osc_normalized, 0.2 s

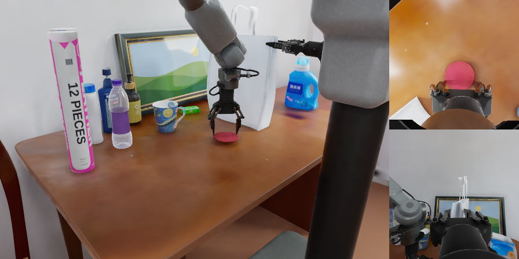R 379 -151 321, 95 30 7, 30 -95 2, 41. L 402 42 18, -1 0 -100, 58 82 0, 83. Camera -287 788 446, 70 -61 -38, -66 -75 0

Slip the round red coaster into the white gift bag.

[0.000, 0.000, 0.000, 0.000, 0.000, 0.000, 0.10, 0.058, -0.004, 0.253, -0.074, -0.024, 0.024, 0.05]
